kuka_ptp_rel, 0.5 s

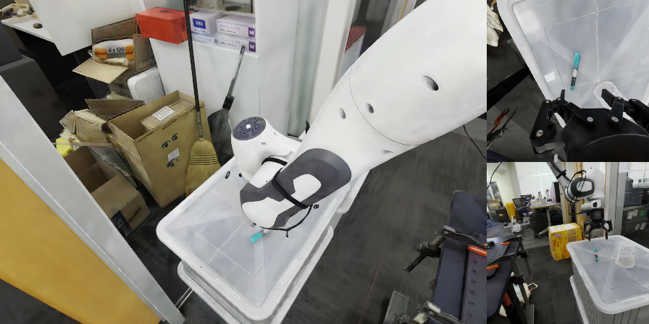R joints 31 52 -26 -105 18 148 103, 612 23 105, -3 -19 -98, 96 -28 2, 89. Camera 389 405 729, 45 -56 -70, -81 -58 -5

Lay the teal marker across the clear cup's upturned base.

PTP_REL {A1 -3.93, A2 -1.59, A3 4.51, A4 -2.65, A5 4.26, A6 2.98, A7 -2.90}
GRIP(88.3)
